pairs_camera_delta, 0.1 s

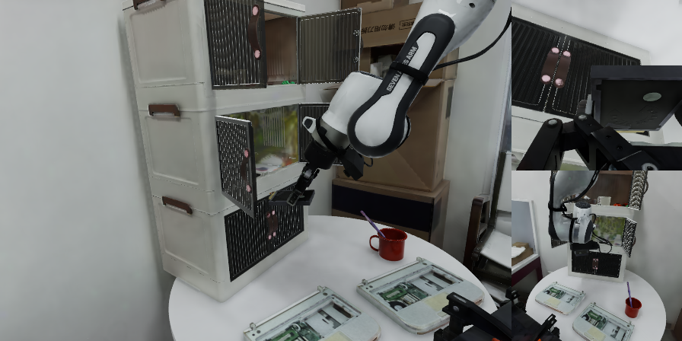R 99 68 805, -42 79 46, -35 33 -88, 74. Camera 580, -6 -96 -26

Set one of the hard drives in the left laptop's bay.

position x=+5 y=+27 z=+3 rotation rx=+1.2 ry=-8.4 rz=-2.4 grip=-41
